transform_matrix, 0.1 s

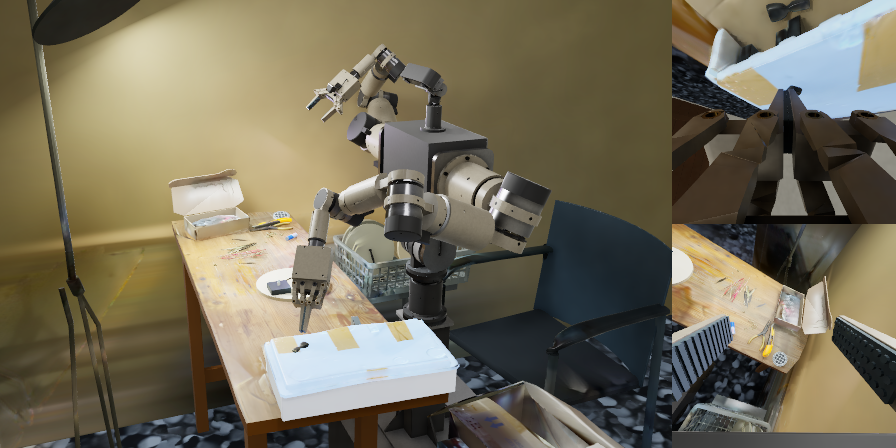R 178 -514 391, 76 4 -64, 34 -88 34, 76. L 514 408 116, 36 62 -70, -86 51 1, 0. Camera 901 1678 835, -32 -88 -34, -94 34 0
right matrix: 0.550 0.335 0.765 0.178 0.479 -0.877 0.040 -0.514 0.684 0.345 -0.643 0.391; gripper: 0.076
left matrix: -0.362 -0.858 0.364 0.514 -0.598 0.513 0.616 0.408 -0.716 0.005 -0.698 0.116; gripper: 0.000

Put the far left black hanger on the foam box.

left matrix: -0.317 -0.889 0.332 0.510 -0.600 0.459 0.656 0.368 -0.735 0.009 -0.678 0.116
